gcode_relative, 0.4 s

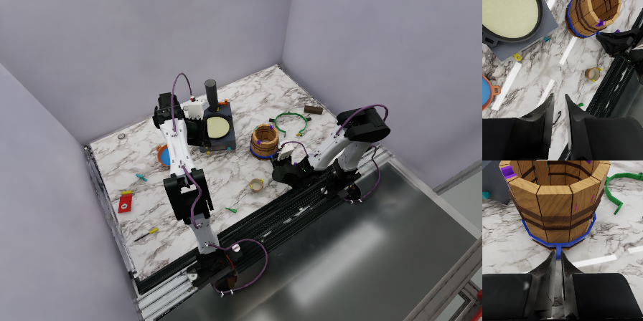R 229 -119 41, 96 -14 -26, -14 -99 2, 8. L 339 127 211, 10 -68 -73, -78 -51 36, 17. Camera -183 311 940, 45 -29 -85, -54 -84 0

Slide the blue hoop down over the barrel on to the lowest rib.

T1 G91 G1 X0.3 Y-0.2 Z-6.3 A0.2 B0.2 C0.0 S0.0
T2 G91 G1 X0.0 Y0.0 Z0.0 A0.0 B0.0 C0.0 S17.5
